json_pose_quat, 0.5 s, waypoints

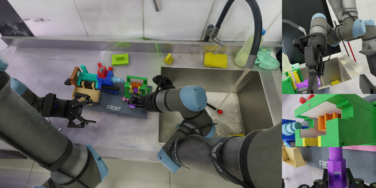R 393 99 338, 24 67 -70, -8 -70 -71, 29. L 323 236 384, -8 -100 5, -96 6 -27, 67. Camera 73 10 1020, 47 8 -88, 9 -100 -4
{"right": {"position": [0.393, 0.099, 0.338], "rotation": [0.376, -0.918, 0.083, -0.097], "gripper": 0.029}, "left": {"position": [0.323, 0.236, 0.384], "rotation": [0.462, 0.395, -0.564, 0.559], "gripper": 0.067}}

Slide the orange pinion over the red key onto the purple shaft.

{"right": {"position": [0.396, 0.098, 0.339], "rotation": [0.375, -0.918, 0.084, -0.096], "gripper": 0.000}, "left": {"gripper": 0.066}}
